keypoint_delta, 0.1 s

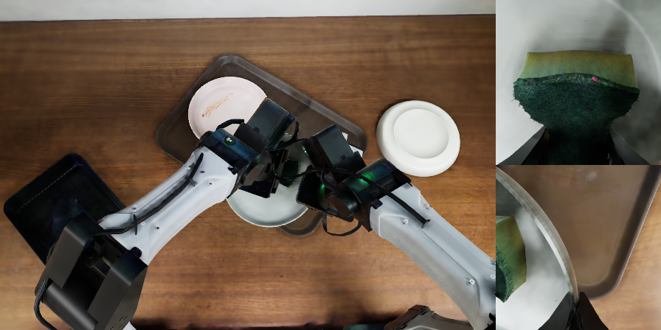R 130 797 248, -13 96 26, 93 21 -32, 4. L 56 795 298, 33 91 25, 30 -36 88, 37. Camera 921, 1 93 36, 100 -1 0

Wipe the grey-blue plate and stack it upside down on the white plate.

R503498503508499505500497507 L505506515495517468488502475
